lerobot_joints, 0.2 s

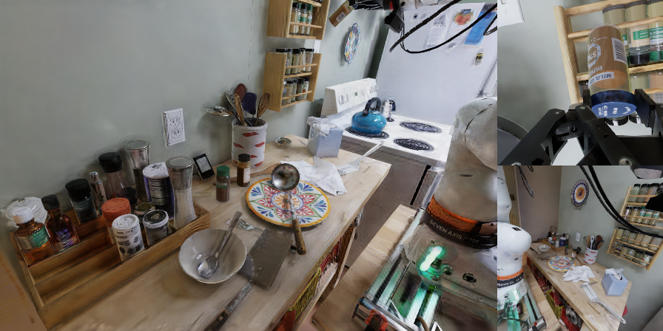R joints 22 -9 -69 -104 86 133 -93, 555 -437 608, 99 4 -10, -2 99 15, 49. Camera 28 646 459, 62 -63 -46, -69 -72 5
{"j1.pos": 22.3, "j2.pos": -9.3, "j3.pos": -68.8, "j4.pos": -104.4, "j5.pos": 85.9, "j6.pos": 133.2, "j7.pos": -93.1, "grip.pos": 56}

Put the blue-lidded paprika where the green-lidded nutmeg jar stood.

{"j1.pos": 20.9, "j2.pos": 6.0, "j3.pos": -75.2, "j4.pos": -94.9, "j5.pos": 94.4, "j6.pos": 125.4, "j7.pos": -88.9, "grip.pos": 11}
